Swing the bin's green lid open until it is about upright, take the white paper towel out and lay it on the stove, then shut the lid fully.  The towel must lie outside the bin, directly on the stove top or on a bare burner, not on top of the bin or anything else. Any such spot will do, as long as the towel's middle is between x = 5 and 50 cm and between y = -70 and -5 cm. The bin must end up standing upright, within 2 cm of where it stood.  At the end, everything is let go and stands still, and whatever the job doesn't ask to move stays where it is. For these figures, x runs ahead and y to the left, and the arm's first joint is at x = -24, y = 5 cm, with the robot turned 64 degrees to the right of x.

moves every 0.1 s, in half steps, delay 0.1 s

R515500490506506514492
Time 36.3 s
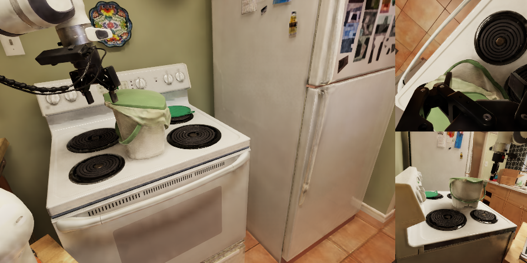C526 R426553417511599503405510530088e392483296

R529500479515510529492
R544500471521514541485
R552496465527516545491
R550494462529516546484
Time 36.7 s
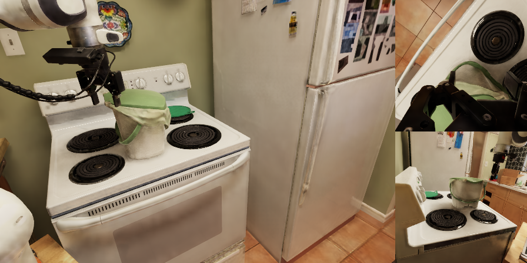C526 R430554414498600507407496536075e393483295

R546494463531516544491
R542496468531516544486
R542498470531516544493
R542500477531516544488
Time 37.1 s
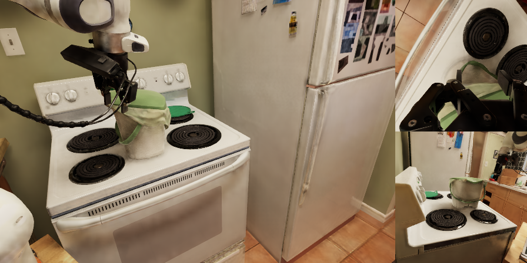C526 R438554409476595520415469543058e396484290

R544502483531516544494
R544504490529516546491
R545506494529518546500
R547510503527516545493
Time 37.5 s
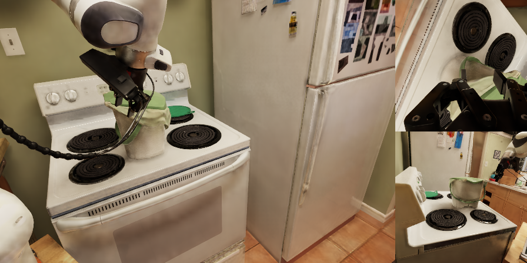C526 R445554406457583536429445544046e399484288

R546512507526516547500
R544514513526514547495
R545516519526514549500
R545518525526514549500
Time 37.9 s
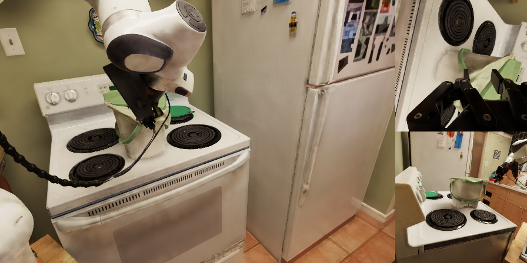C526 R453557406444565551449424542039e405483291

R548518530526514547500
R552518538526512547500
R555518541525512544500
R558522544525514544500
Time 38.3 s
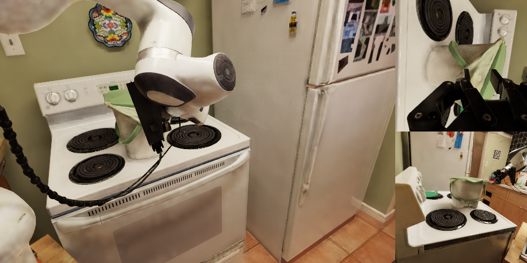C526 R458560409436542564474410534038e413482301

R562526545525514544500
R548520535517508530500
R547522532516508525500
R543514531516506525500
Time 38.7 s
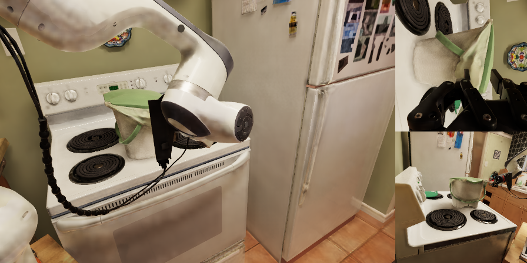C526 R465564413434521573497403525038e422482316

R540508528516508525500
R534508520512506518500
R531510515511504513500
R530504513511504513500
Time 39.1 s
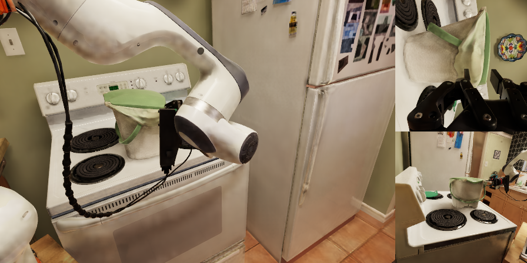C526 R468566417436509576510402520038e428484329

R530500511513504514500
R531502509511506513500
R529502508511506513500
R528502510511506513500
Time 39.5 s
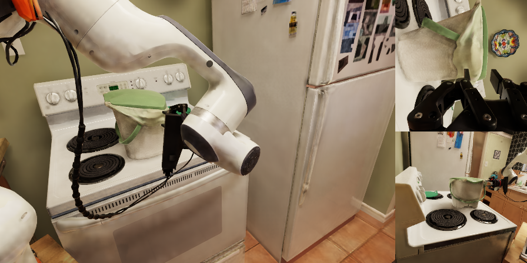C526 R471568418437501578518403515038e431487335

R523500509510504509500
R517498507509502505500
R513496504506500502500
R512492503
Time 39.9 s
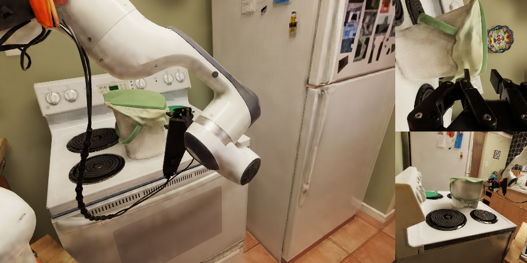C526 R473569419439496579523403513038e433489340

R510488503
R510488501
R508492500
R506496500
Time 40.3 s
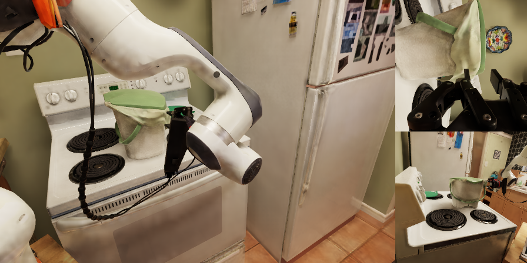C526 R474568419439495579523403511038e434489340

hold
hold
hold
hold
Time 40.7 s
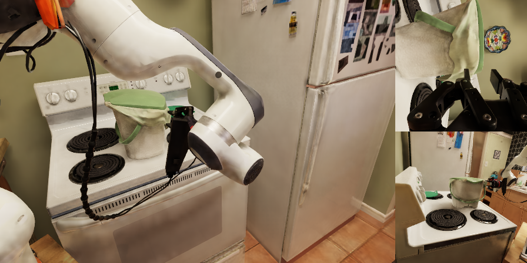C526 R474568419439494579523403511038e434489341

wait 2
R487492523
R476484547
R466478569
R458476582
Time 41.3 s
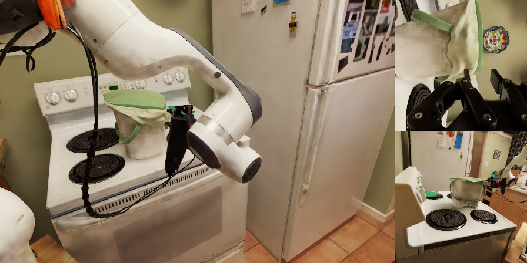C526 R473567423439493579523403509038e434489341

R459480570
R466482555
R479486531494502500500
R489490518493504502500
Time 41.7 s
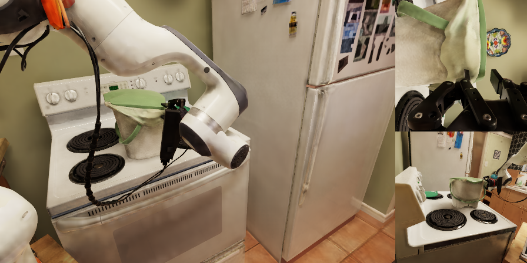C526 R467565433437492577522403508038e432489342

R496492507493504502500
R498494506493504502500
R496494505493504502500
R496494505493504502500
R496494505493504502500
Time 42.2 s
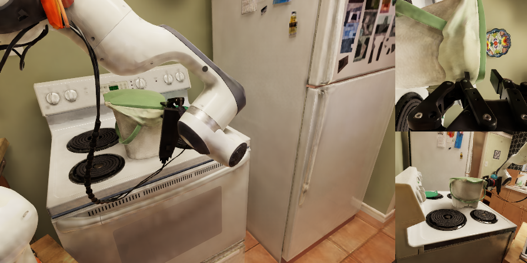C526 R467565434437492577522403509038e431489342

R495494503496504501500
R494494500498504501462
R494496498499502502462
R497500497500502500465
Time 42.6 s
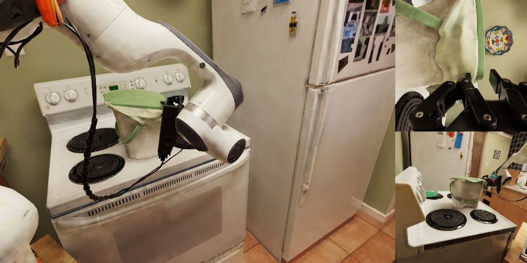C526 R467564435438494578523403511031e430488340

R499502498500500500474
R501502498500500500484
R502502499501500498484
R502502499501500498484
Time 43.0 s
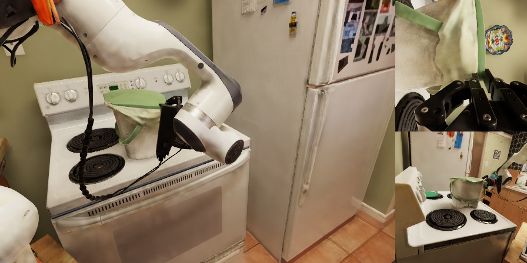C526 R466564434439494579523403511016e429487339

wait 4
R502492501504500493490
R504484501505500489490
R504460501512500472490
R504440501516500459490
R499424498521498450490
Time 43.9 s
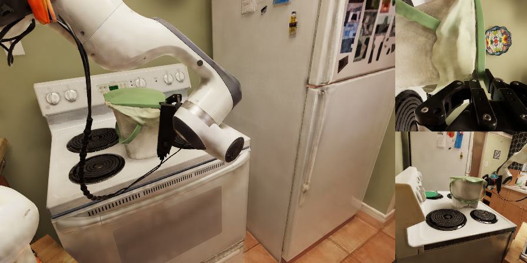C526 R467561434439495579518402507016e428486337

R493418494520498445490
R488416492520498443490
R482418489520498443490
R475420487522498444490
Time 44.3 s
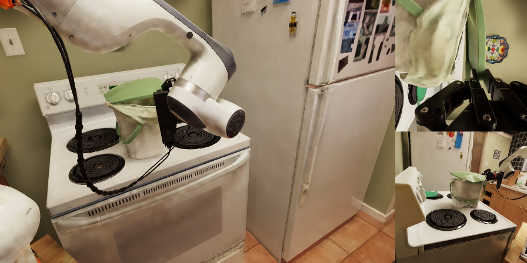C526 R467550434439502579493400497016e424483326

R467422484522498444490
R459428482522498446490
R454430479522498446490
R449434475522498444490
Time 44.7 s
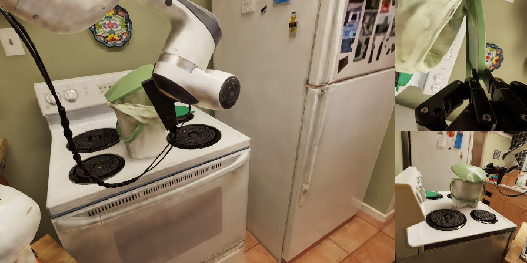C526 R464538433440509580467407486016e419481312

R443436473522498444490
R438442470523498442490
R437446467523498442490
R433452464523498442490
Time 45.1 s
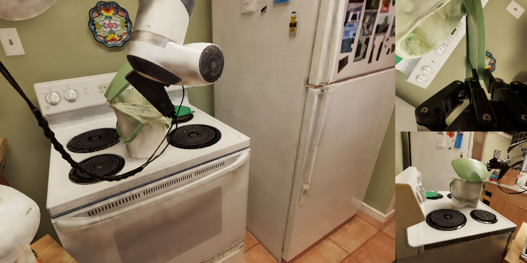C526 R457528431444515581444420476016e412482297

R432456462523498442490
R428462461523498442490
R426466460523500442490
R422474459521500441490
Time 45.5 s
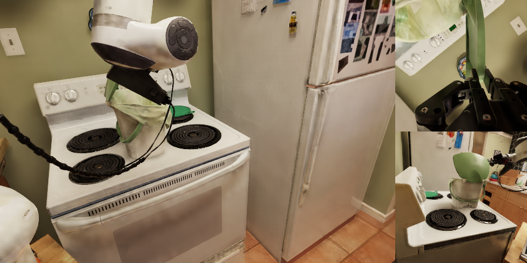C526 R448521427448520583426441468016e404486284

R421478457521500441490
R421484457521498441490
R427490458520498443490
R443498465515498456490
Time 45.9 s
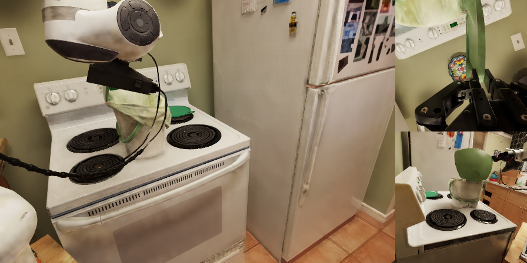C526 R437516423454523586414466463016e396493272

R451502469511498462490
R458504473510498465490
R462506479509500467490
R468506482508500471490
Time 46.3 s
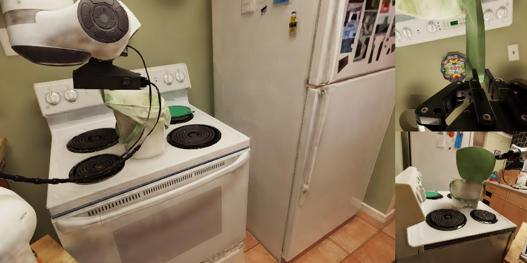C526 R430515419458523588409483461016e390500264

R473508484505500474490
R482508489504500480490
R486508492503500482490
R486508492503500482490
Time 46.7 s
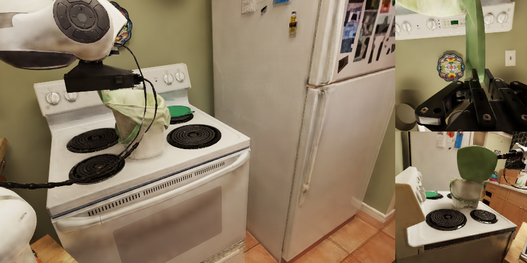C526 R426515416460524589408493461016e387504259

R485508494504500480490
R483510493504500480490
R489508495502502484490
R494508498501502488490
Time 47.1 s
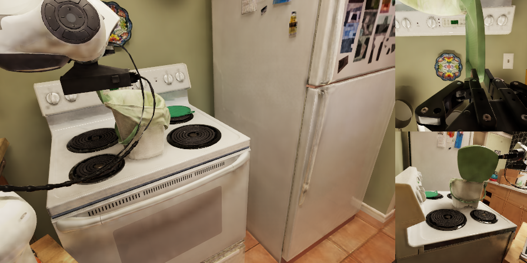C526 R423516415461524589408499460016e386506257

R498508499501502490521
R499508502500500492521
R501508502500500492521
R503506505500500492513
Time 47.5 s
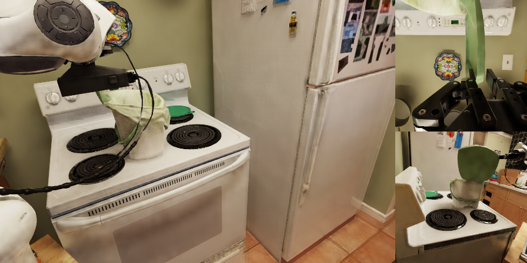C526 R423516415462524589408501460029e385508256

R503504505500500494500
R501502504
R501502504
hold
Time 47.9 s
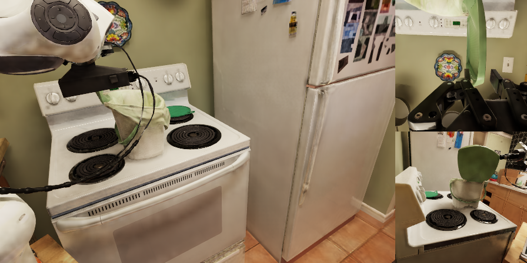C526 R423516415463525590408504461038e384508257

hold
hold
hold
hold
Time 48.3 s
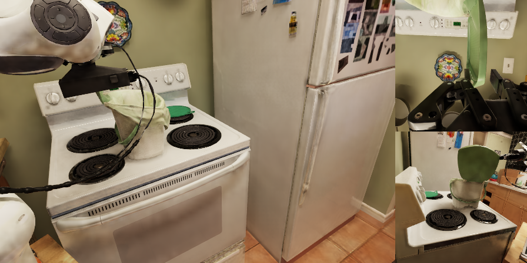C526 R423517415463525590408504461038e383508257

R498496499
R498494499
R500494500
R502494501
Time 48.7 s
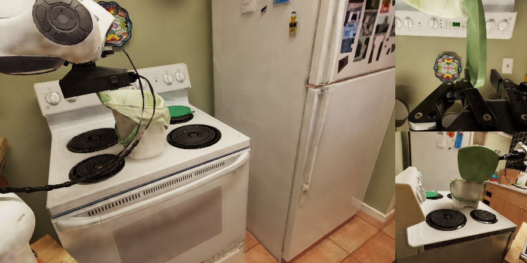C526 R423517415463526589408504461038e383507258

hold
hold
hold
hold
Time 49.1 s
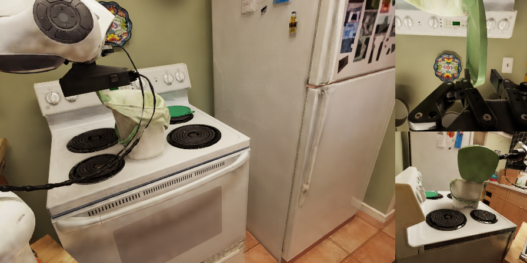C526 R423516415463525589408504460038e383507258

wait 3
R514494473489506503500
R529488448477512506500
R535486437473516507500
R542492456466522509500
R545506480460524509500
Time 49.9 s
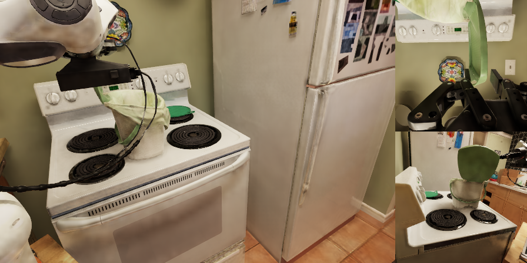C526 R427515411465532588407498464038e379508259

R550520508453526512500
R556526529449528512500
R563530543446528514500
R567530548444528513500
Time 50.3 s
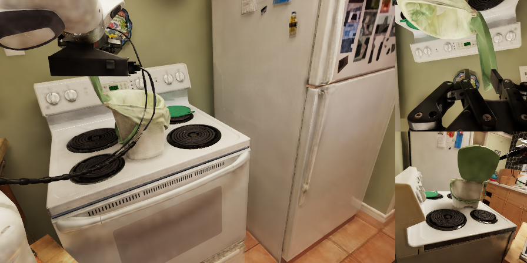C526 R434517410473547584404486477038e374505265

R567530550444528513500
R566528552444530513500
R559526554446530514500
R553526555447530512500
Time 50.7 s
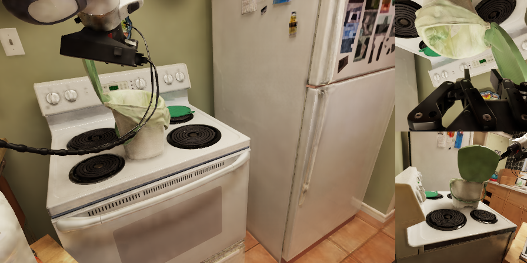C526 R443522416479566572403476494038e377494280

R546528557447528512500
R539528559447528512500
R534528564449530512500
R529530566449530510500
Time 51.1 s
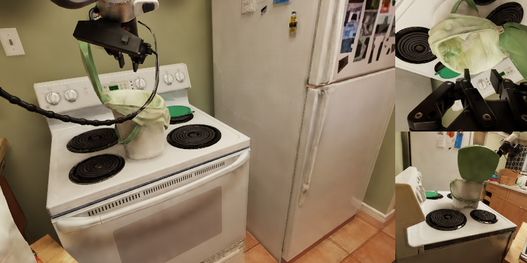C526 R449527423482581556406470514038e383486295

R520532570449530510500
R513532572449530510500
R505534576449528510500
R502534582449528510500
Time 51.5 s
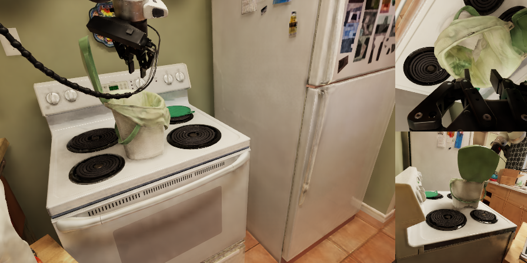C526 R452534431482592536411469534038e393481310

R497536584450528509500
R494536588452530509500
R489536590452530509500
R488534592452530509500
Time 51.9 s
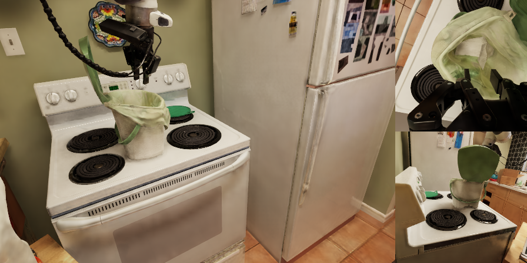C526 R451542441479597514418475552038e406481326

R491518574467522505500
R489516574470520504500
R487512567472518504500
R482510563470518502500
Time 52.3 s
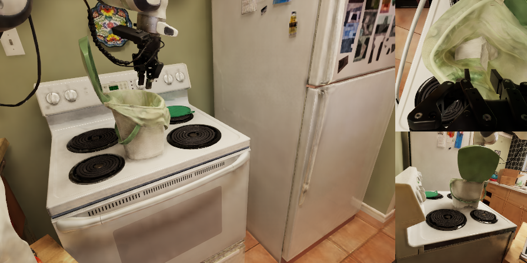C526 R451548449474596497426482565038e421486341

R482504555480514498500
R483502551484512498500
R483500545486510498500
R482496541486510498500
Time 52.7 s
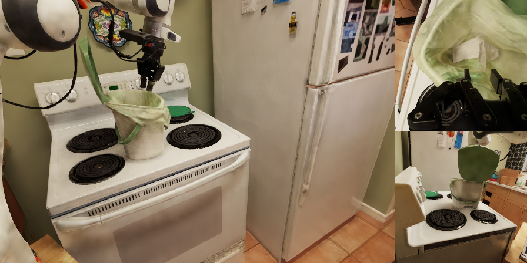C526 R450552454470595487430487571038e429492351

R481496538487510496500
R481496538489510495500
R481496538489508495500
R481496536491508495500
